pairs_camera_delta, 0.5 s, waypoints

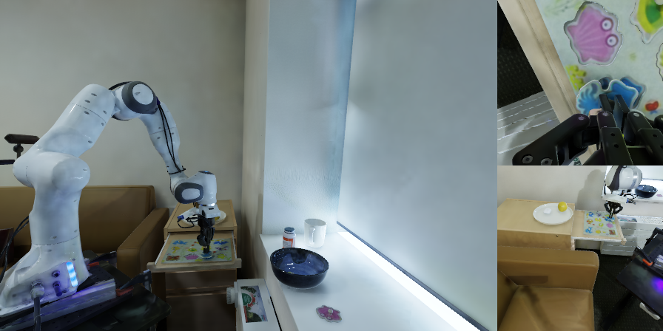R -185 370 1078, -2 99 12, 29 -10 95, 11. Camera 506, 0 -99 -13

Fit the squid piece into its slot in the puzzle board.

position x=+7 y=+4 z=+11 rotation rx=+0.5 ry=+1.3 rz=+0.3 grip=-11
